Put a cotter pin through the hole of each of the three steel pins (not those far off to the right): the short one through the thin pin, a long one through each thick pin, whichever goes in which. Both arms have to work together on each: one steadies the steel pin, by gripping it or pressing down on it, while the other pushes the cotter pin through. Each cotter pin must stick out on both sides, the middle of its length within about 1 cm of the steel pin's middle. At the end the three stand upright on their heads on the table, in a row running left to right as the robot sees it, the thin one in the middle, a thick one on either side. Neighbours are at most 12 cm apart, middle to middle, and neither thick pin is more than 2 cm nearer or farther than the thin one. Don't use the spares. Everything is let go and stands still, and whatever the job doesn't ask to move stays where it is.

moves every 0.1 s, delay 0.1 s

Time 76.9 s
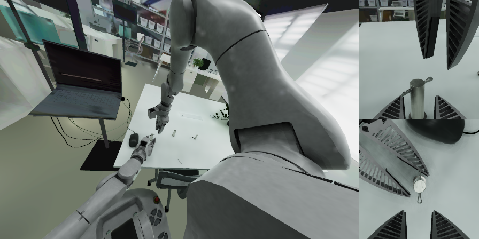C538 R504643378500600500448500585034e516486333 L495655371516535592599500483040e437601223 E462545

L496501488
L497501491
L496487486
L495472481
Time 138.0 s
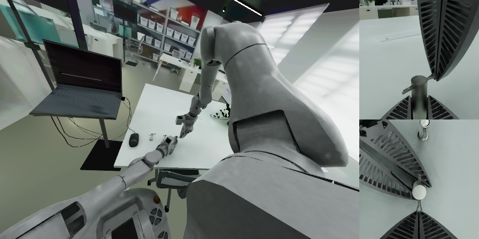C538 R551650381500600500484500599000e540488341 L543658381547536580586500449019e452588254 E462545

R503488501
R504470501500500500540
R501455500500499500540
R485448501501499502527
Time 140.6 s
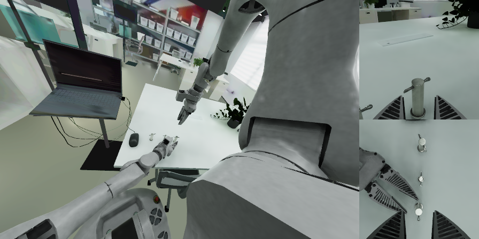C538 R534608378490600498484500599037e541461320 L539647372548535580586500449040e440593245 E462545

L493497495
L497503499
L498502500
L498502500
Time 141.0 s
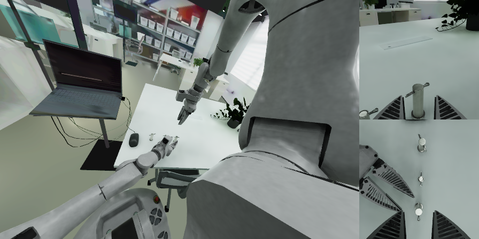C538 R534608378490600498484500599037e541461320 L537646371548536580586500449040e437593243 E462545

L498502499
L499502499
hold
hold
hold
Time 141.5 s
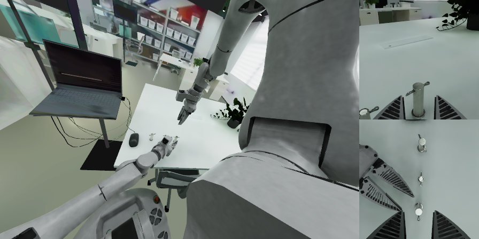C538 R534608378490600498484500599037e541461320 L537647370548536580586500449040e437593243 E462545

hold
hold
hold
hold
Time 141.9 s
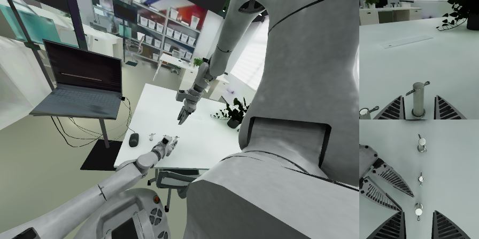C538 R534608378490600498484500599037e541461320 L537647370548536580586500449040e437593243 E462545

hold
hold
hold
hold
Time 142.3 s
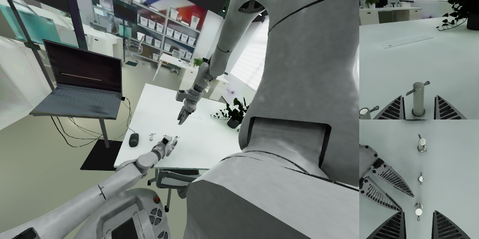C538 R534608378490600498484500599037e541461320 L537647370548536580586500449040e437593243 E462545

hold
hold
hold
hold
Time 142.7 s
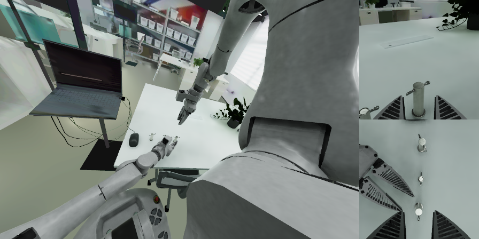C538 R534608378490600498484500599037e541461320 L537647370548536580586500449040e437593243 E462545

done
